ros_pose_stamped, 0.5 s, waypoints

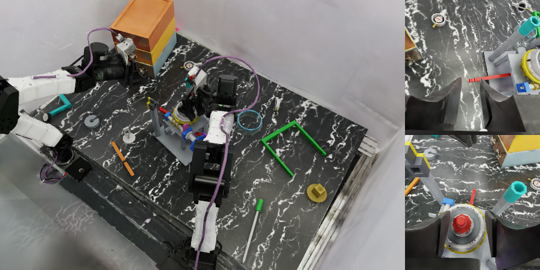R 366 41 181, -5 95 -30, 100 6 2, 58. L 358 228 174, 84 -38 -39, -29 -92 28, 30. Camera -167 -423 1105, 42 31 -85, 60 -80 1
right_pose: {position: {x: 0.3659, y: 0.0413, z: 0.1808}, orientation: {x: -0.550, y: -0.590, z: -0.411, w: 0.425}}
right_gripper: {position: 0.0580}
left_pose: {position: {x: 0.3584, y: 0.2281, z: 0.1737}, orientation: {x: 0.831, y: -0.050, z: 0.518, w: 0.197}}
left_gripper: {position: 0.0297}

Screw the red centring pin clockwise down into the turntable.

right_pose: {position: {x: 0.3542, y: 0.0361, z: 0.1822}, orientation: {x: -0.520, y: -0.603, z: -0.396, w: 0.457}}
right_gripper: {position: 0.0452}
left_pose: {position: {x: 0.3579, y: 0.2283, z: 0.1729}, orientation: {x: 0.833, y: -0.048, z: 0.515, w: 0.198}}
left_gripper: {position: 0.0299}
